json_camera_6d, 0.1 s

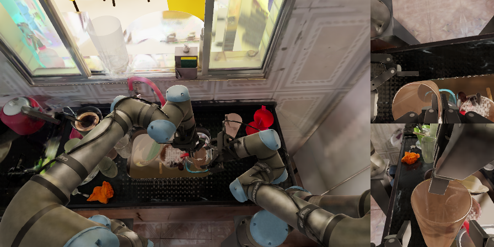R 72 149 956, -77 29 57, 8 -84 54, 80. L 26 127 925, 15 74 66, -98 4 19, 7. Camera 1179, -2 -55 -84
{"right": {"position": [0.072, 0.149, 0.956], "rotation": [-0.634, -0.462, -0.620, 0.084, -0.838, 0.539], "gripper": 0.080}, "left": {"position": [0.026, 0.127, 0.925], "rotation": [-0.118, 0.673, -0.730, -0.981, 0.035, 0.192], "gripper": 0.007}}

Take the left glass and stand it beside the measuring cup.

{"right": {"position": [0.069, 0.151, 0.958], "rotation": [-0.633, -0.463, -0.621, 0.084, -0.838, 0.539], "gripper": 0.080}, "left": {"position": [0.027, 0.126, 0.925], "rotation": [-0.119, 0.673, -0.730, -0.981, 0.034, 0.191], "gripper": 0.000}}
